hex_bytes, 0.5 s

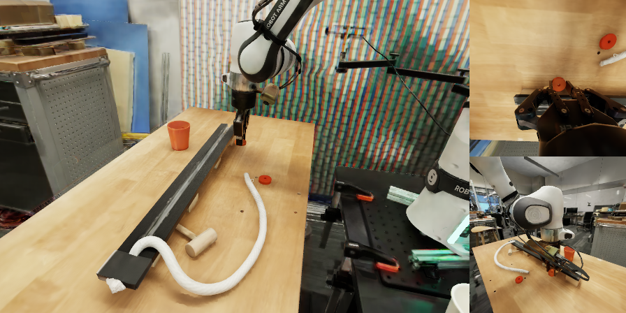R 36 369 794, 0 100 2, -23 2 -97, 36. Camera 429, 2 48 88, 100 -4 0

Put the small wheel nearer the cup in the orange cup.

5057F662A8017F6806FFD
